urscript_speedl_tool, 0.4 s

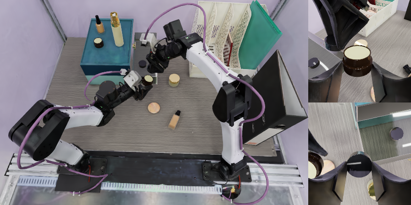R 1 655 543, -72 67 18, 22 -3 97, 44. L -21 664 461, 78 -1 62, 62 11 -78, 45. Camera 834, 1 88 48, 100 -1 0

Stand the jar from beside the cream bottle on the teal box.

speedl(in_tool([-0.018, 0.125, 0.072, -0.18, 0.12, -0.17]), a=5) # right
rq_move(255) # right
speedl(in_tool([0.048, -0.114, -0.012, 0.33, -0.06, -0.05]), a=5) # left
rq_move(255) # left
